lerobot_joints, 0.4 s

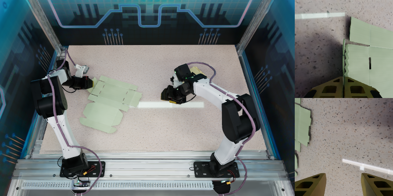R joints 24 100 69 -39 -22 31, 324 -89 83, 12 48 -87, -1 -87 -49, 39. L joints 16 124 84 -35 39 19, 455 326 22, 35 -55 -76, -24 -83 50, 1. Camera -167 7 946, 50 0 -86, 0 -100 0
{"right_j1.pos": 23.8, "right_j2.pos": 99.9, "right_j3.pos": 68.7, "right_j4.pos": -38.8, "right_j5.pos": -22.4, "right_j6.pos": 30.8, "right_grip.pos": 42, "left_j1.pos": 16.1, "left_j2.pos": 124.3, "left_j3.pos": 84.0, "left_j4.pos": -35.4, "left_j5.pos": 39.0, "left_j6.pos": 19.1, "left_grip.pos": 1}

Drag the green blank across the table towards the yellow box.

{"right_j1.pos": 23.8, "right_j2.pos": 99.9, "right_j3.pos": 68.7, "right_j4.pos": -38.8, "right_j5.pos": -22.4, "right_j6.pos": 30.8, "right_grip.pos": 43, "left_j1.pos": 5.7, "left_j2.pos": 99.9, "left_j3.pos": 50.8, "left_j4.pos": -9.5, "left_j5.pos": 28.0, "left_j6.pos": -4.7, "left_grip.pos": 0}
